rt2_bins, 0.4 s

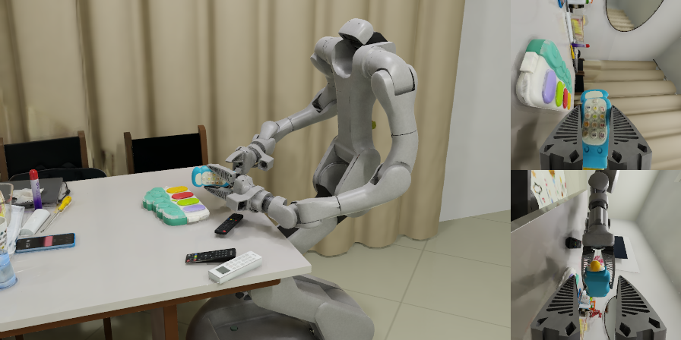R 399 -125 120, 68 73 -2, -9 12 99, 94. L 469 -102 128, 53 -83 15, -10 11 99, 69. Camera 969 1680 827, -33 -88 -34, -94 35 0

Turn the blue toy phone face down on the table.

0 134 134 128 128 128 128 51 128 128 128 128 128 128 122
